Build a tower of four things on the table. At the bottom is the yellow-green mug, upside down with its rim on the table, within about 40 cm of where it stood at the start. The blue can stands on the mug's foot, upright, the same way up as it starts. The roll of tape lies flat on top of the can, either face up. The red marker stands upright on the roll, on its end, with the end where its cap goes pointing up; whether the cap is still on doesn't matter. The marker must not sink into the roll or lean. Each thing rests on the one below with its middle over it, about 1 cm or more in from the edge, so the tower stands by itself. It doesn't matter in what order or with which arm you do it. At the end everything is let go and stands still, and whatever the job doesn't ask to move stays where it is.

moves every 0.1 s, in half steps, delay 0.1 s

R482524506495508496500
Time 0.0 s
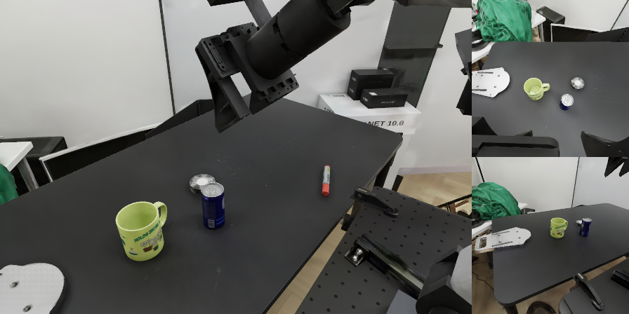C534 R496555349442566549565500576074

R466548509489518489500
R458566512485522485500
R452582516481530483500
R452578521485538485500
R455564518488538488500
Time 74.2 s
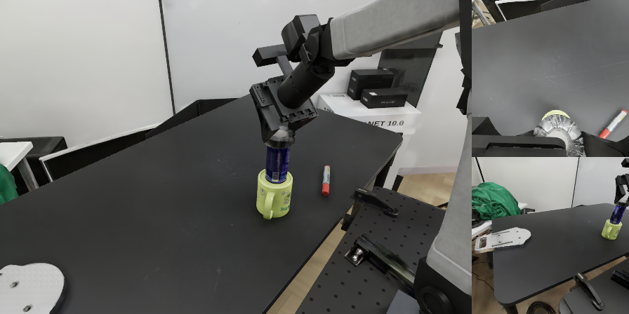C534 R519587394465577553584502554069

R500506500
R500506500
R500506500
R500506500
R500504500
R500504500
R500504500
R500504500498498499514
R500504500498498499506
R500504500498498499506
hold
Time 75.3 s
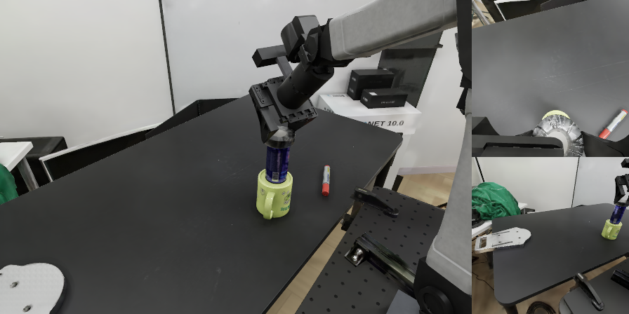C534 R519589394465578553585502553072

R500484500
R500478500
R502478501
R513442490514500504500
R523406482523502508500
R541410461521504507500
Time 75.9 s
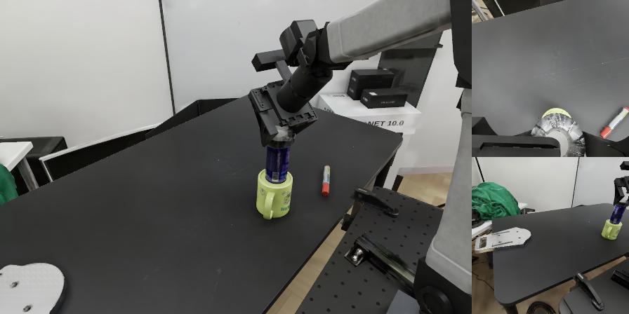C534 R519588393465577553585501553073

R553442442513504505500
R549490451
R556528456496510500500
R562544461496514500500
R561540465497514501500
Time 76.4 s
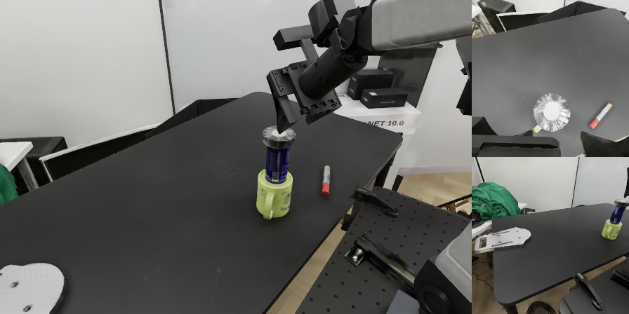C534 R527578384465572560586499550073

R561538480500518504500
R559544488502520505500
R566560487498522504500
R550550484496518505500
R548546499498522506500
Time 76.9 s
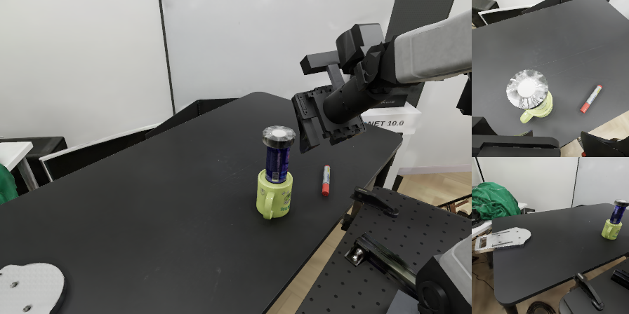C534 R540588381472572564592499540073

R552544516504526506500
R562556522504532506500
R560572528498534504500
R554582536494536504500
R548574540494534504500
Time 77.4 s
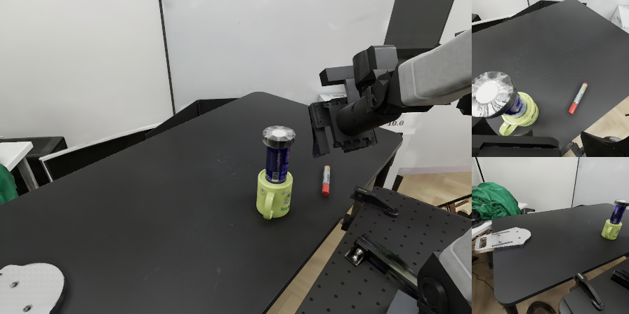C534 R549595387480566572597500526073

R542568549498536504500
R536558559503538503500
R529544554503534503500
R528536562506538502500
R528528577513542501500
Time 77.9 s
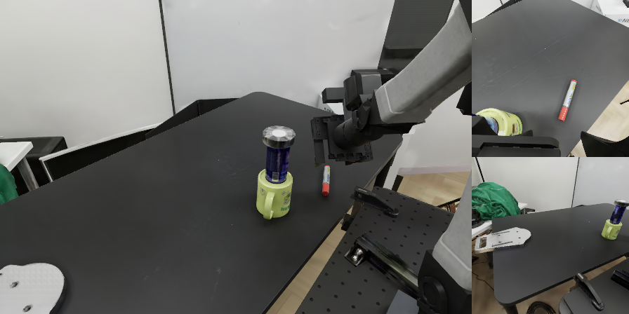C534 R554608397494566574600500508073

R527522570513538501500
R522532560510538502500
R517532557510536502500
R514532558510534502500
R511522540508526501500
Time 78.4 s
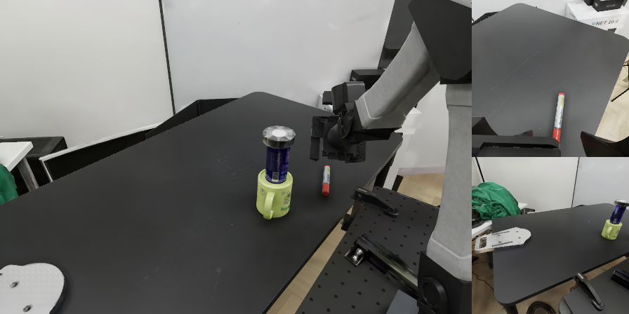C534 R558614409511561578599500487073

R513522531506520502500
R512522527506514502500
R511526526506512502500
R510526522504510502500
R509524519502510501500
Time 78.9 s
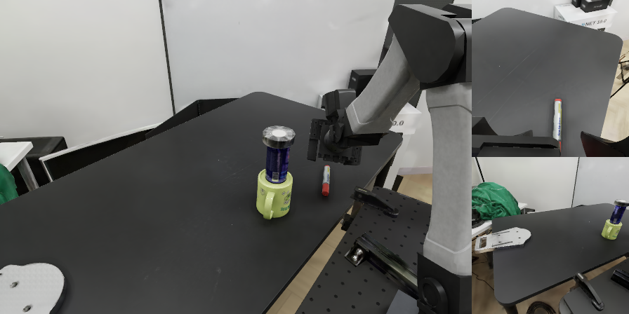C534 R560618414518559579598500478073

R509520519504508502500
R509518519506508502500
R509520519504508502500
R510520517501508503500
R509514515501506503500
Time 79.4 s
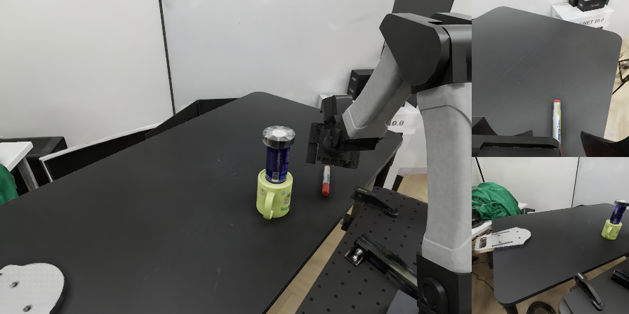C534 R561622415520558579597499476073

R508508512503506503500
R507506509503506503500
R507508509503506503500
R508508508
R506506507
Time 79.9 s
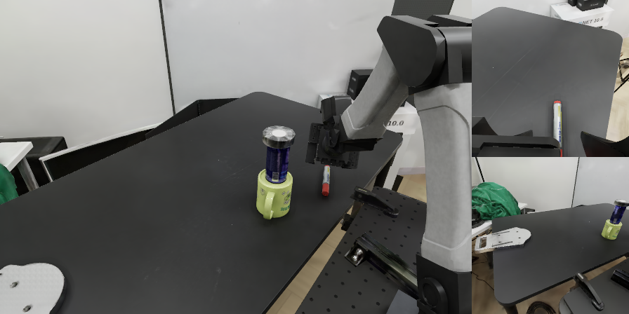C534 R561622416521558579597500474073

R505504504
R505500504
R506500502
R504500502
R504500500
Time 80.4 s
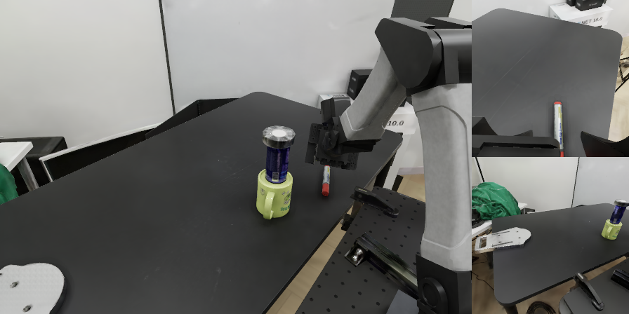C534 R561623417521558579596501473073

hold
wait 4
R502522505499498497487
R506540511499498497487
R506542507
R506544502496498498495
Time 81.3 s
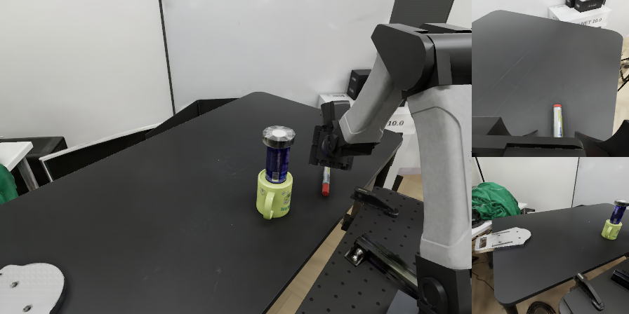C534 R562626419522557579596502472059

R503532508498498499488
R502528512
R501526509
R499518506
R498516506
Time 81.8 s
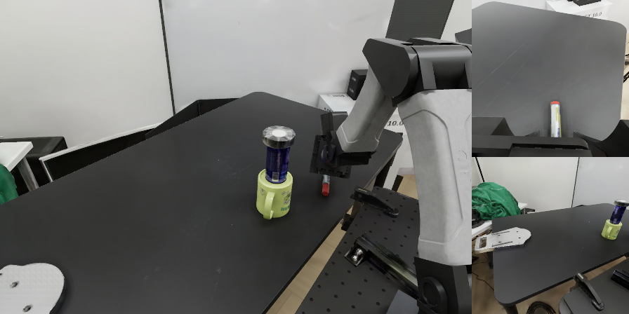C534 R563633420523558578596501471051

R499516506
R499518506
R500520504
R498518504
R497510503
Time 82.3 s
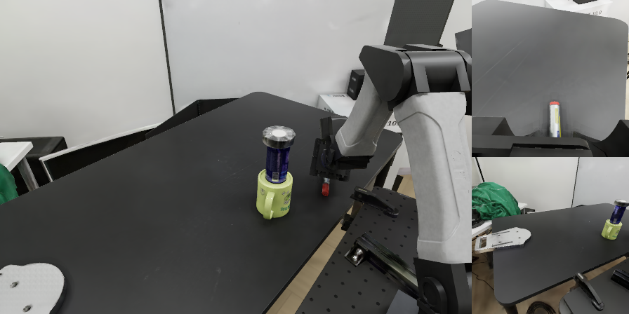C534 R564636421523558578596501471050

R495504502
R495502502
R495502502
R494502499
R496502500
R496504498
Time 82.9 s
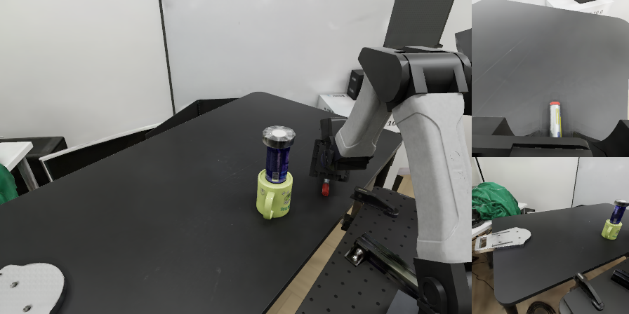C534 R563637421522558578596501472050

hold
hold
hold
hold
R500500500500500500460
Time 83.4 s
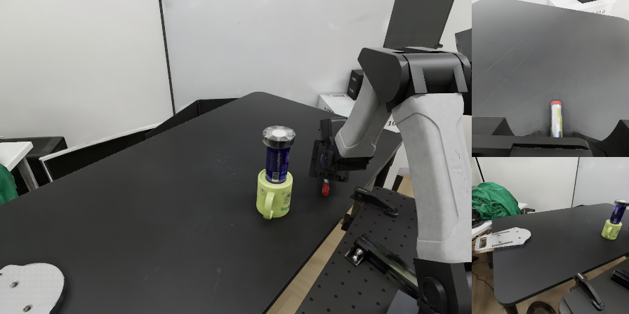C534 R563637421521558578596501473050

R500500500500500500460
R500500500500500500464
R500500500500500500484
R501500498500500500485
R500500500500500500485
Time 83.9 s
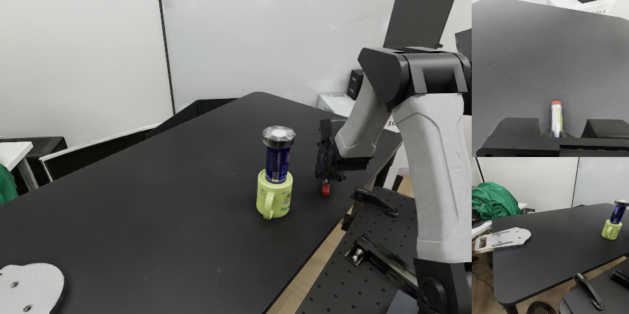C534 R563637421521558579596501473015

R493462506504500500490
R488424512508500501490
R486422503499506502490
R488420497493514506490
R485428500491522507490
R481434505492528509490
R477434508495532511490
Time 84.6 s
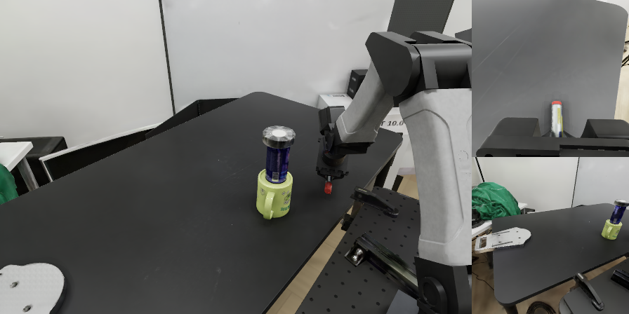C534 R563634416525570567595497468015

R478432510497534512490
R480430511498536514490
R477428512498538514490
R476432511497538516490
R474438511499538517490
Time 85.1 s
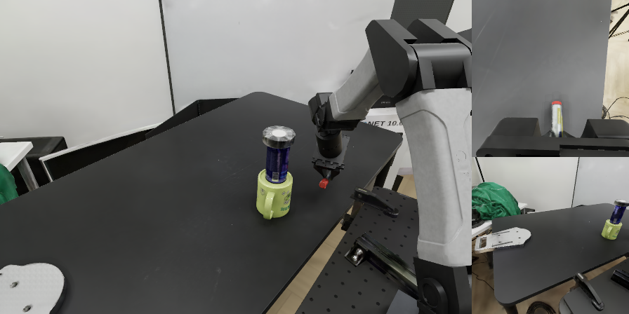C534 R561631412532582548587495451015

R477446508497540518490
R483458499491544520490
R479466498491544522490
R476476494489544526490
R474478489487544529490
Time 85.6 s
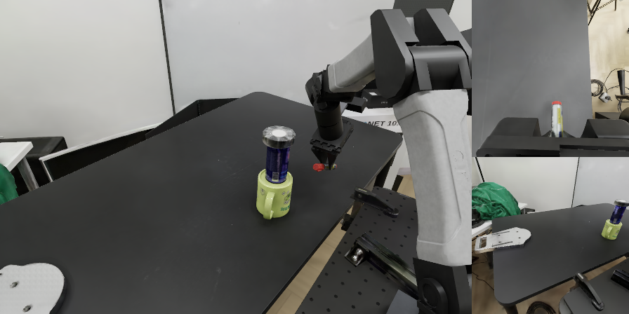C534 R558621411533589531574496432015

R475476492489546530490
R479468493491548531490
R476464494490548533490
R475458493492546534490
R475454493494546534490
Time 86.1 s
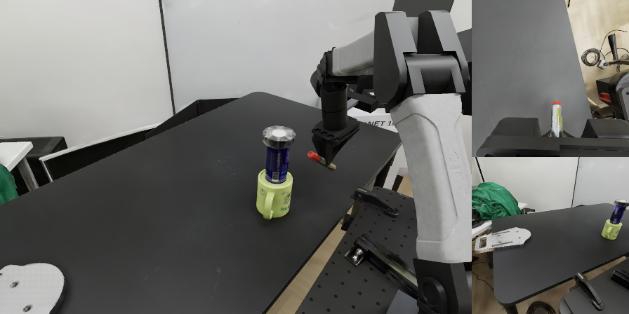C534 R555616407523597512554498416015

R473446491494546534490
R473440491495546537490
R473428493500546537490
R473416493500546537490
R471394492503544538490
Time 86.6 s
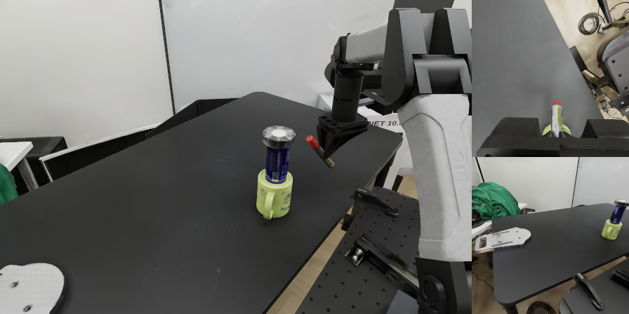C534 R552609403505600500530499405015

R470372498510544537490
R471356496514544539490
R471348492514544539490
R467348486513544540490
R464352478511544540490
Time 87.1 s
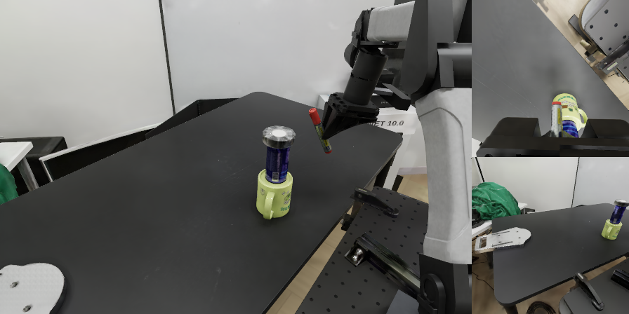C534 R548591401483598503504504400015

R457364469506542542490
R449376461500538546490
R434402461495528543490
R423422461492520540490
R423436461492512534490
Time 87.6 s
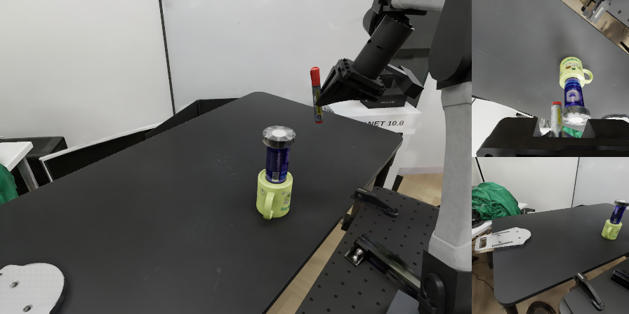C534 R540570399461591514481507402015

R412452456495502528490
R412460460499494523490
R422468464500492520490
R435472468500492515490
R454474470500494511490
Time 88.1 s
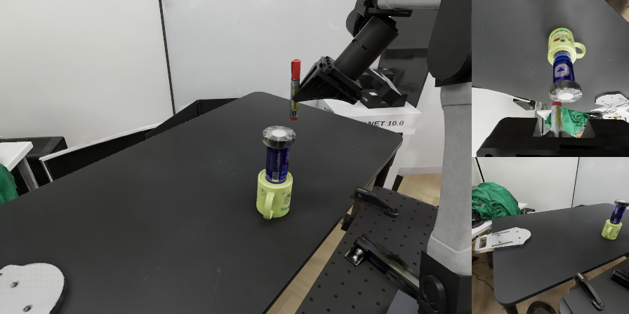C534 R526567394448585510482501402015

R467482475501496507490
R477490477
R482494477
R482494477
R482490477
